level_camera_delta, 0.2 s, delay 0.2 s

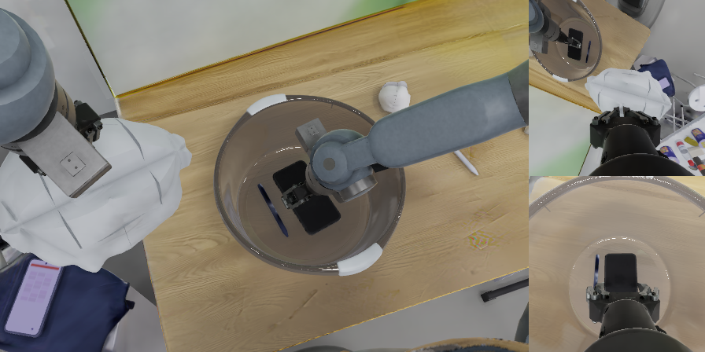R 88 906 375, -10 98 20, 88 0 47, 82. L -241 538 282, -15 95 29, -71 10 -70, 11. Camera 948, 0 91 42, 100 0 0

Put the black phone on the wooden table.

R498392500501499501458 L500500500500500500489
